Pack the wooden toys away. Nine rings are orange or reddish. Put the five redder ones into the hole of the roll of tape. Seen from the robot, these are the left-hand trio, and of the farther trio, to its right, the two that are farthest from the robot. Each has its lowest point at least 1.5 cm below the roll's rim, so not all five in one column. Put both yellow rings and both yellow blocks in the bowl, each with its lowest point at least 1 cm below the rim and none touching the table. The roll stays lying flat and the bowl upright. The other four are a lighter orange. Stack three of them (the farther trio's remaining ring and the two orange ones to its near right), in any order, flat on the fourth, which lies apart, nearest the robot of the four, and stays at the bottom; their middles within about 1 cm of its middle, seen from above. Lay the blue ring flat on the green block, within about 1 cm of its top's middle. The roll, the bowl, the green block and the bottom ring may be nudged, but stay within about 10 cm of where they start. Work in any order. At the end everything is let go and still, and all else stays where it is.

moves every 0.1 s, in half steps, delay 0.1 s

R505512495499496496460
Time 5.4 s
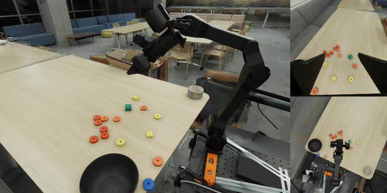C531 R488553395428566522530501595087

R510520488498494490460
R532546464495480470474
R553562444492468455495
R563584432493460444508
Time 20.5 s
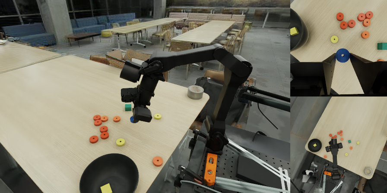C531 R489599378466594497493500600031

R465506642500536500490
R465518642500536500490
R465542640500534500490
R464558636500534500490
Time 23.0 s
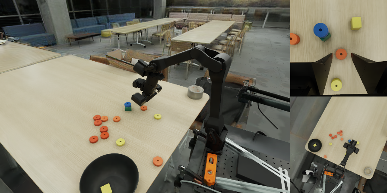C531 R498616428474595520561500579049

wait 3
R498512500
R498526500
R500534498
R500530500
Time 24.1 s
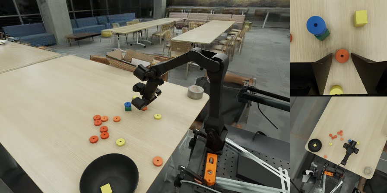C531 R498623428474594520561500580049

hold
hold
hold
R500502500500500502460
R502502500500500500460
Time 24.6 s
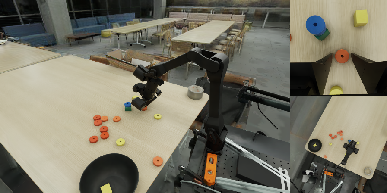C531 R498623428474594520561500580042

R502500498500500500465
R500498500500500500469
R501482496500500500469
R502464489500498500469
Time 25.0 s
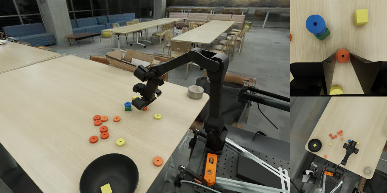C531 R498623428473594520561500580031

R509456456500488500490
R512454425500478500490
R518474389500468500490
R520494371500462500490
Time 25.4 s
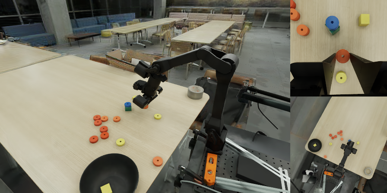C531 R500614417471594517552500585031

R522506358500460500490
R522502358500460500490
R523502360500460500490
R523502360500458500490
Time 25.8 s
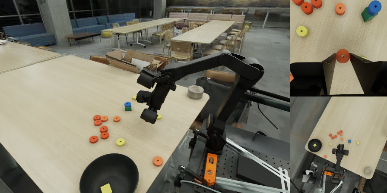C531 R504614386467594507522500597031

R525502360500460500490
R524500358500460500490
R523502364500462498490
R522506370500462498490
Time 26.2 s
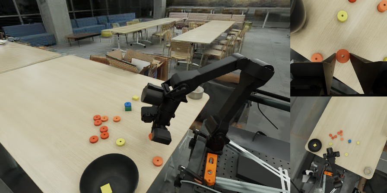C531 R509614357467594498494500600031

R516520404498472500490
R509532436498482500490
R503532471500492500490
R502522489
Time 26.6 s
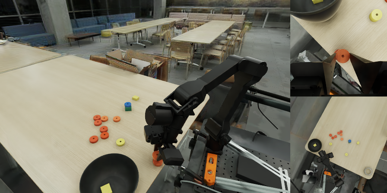C531 R511618344467594493480501598031

R500512500
R500504500
hold
hold
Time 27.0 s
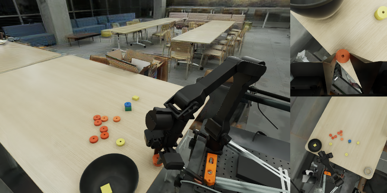C531 R511620343467594493479500598031

R500500500500500500519
R500500500500500500519
R500480502500500500518
R500460502
R489450508500502500500
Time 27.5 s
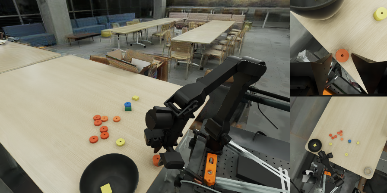C531 R511618343468594493479500598050

R476450514
R439468537500508502500
R410488556500512502500
R389498572500516500500
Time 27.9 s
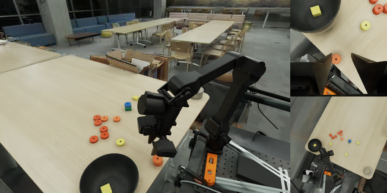C531 R500610350467594495485500599049

R381496575500518500500
R390504568500516502500
R404510557500512502500
R441524536500506500500
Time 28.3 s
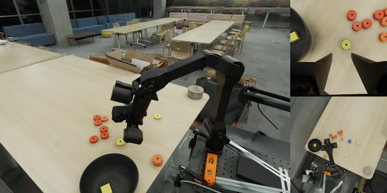C531 R481611363466594499495500600049

R469532520
R489522504
R496508501
hold
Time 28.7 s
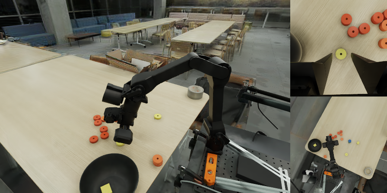C531 R475616366467594499497500600049

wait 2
R500512498
R498528498
R500534500
R500532500
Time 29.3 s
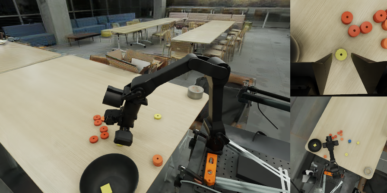C531 R475619366466594499497500600049

R500524500
R500516500
R500506500
hold
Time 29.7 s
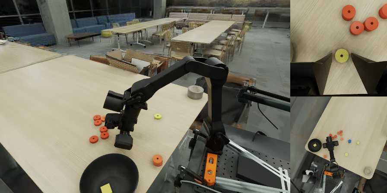C531 R474623366466594499497500600049

hold
hold
R500500500500502500460
R500500500500502500460
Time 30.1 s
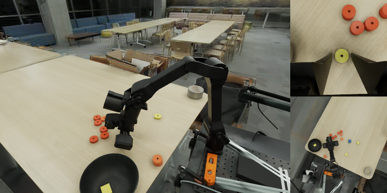C531 R474623366466594499497500600042

R500500500500502500465
R500500500498500500470
R500482500500500500470
R502466498500500498470
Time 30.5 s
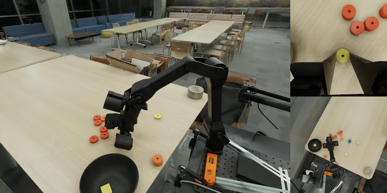C531 R474622366467594499498500600031

R504436475499498496490
R506416452501496494490
R511412413500490486490
R515418388501488482490
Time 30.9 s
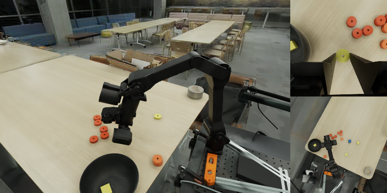C531 R475609359470595498495500600031

R516450369503486479490
R515478363502486477490
R512518378503488479490
R510544393501488482490
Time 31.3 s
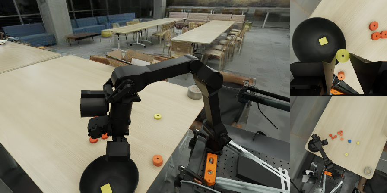C531 R478601334484599498485500599031

R504562430500492488490
R501568461501496494490
R500564486
R499556494
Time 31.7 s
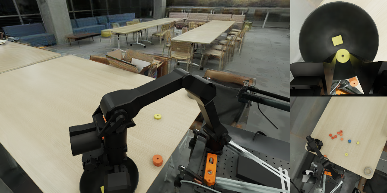C531 R479615321492600498480500598031

R500538498
R500522500
R500508500
hold
